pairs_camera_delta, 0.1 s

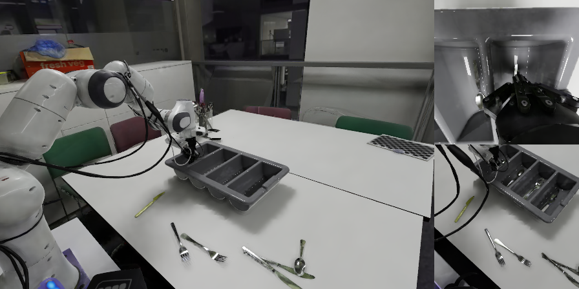R -133 104 1186, 6 91 42, -73 -25 64, 8. Camera 639, -6 -91 -42

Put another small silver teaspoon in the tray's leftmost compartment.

position x=+1 y=-1 z=+2 rotation rx=+0.3 ry=-0.2 rz=+0.0 grip=-8
